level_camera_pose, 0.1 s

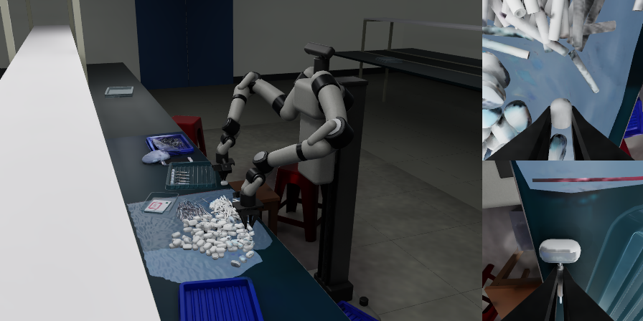R -81 812 1965, 2 100 1, -97 2 -23, 5. L 25 812 1527, 0 100 0, 94 0 34, 19. Camera 824, 0 34 94, 100 0 0
R480703741502600501403502477005 L506703632500600500594500534019

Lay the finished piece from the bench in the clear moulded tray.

R479703741501600501403501476000 L506703632500600500594500534000
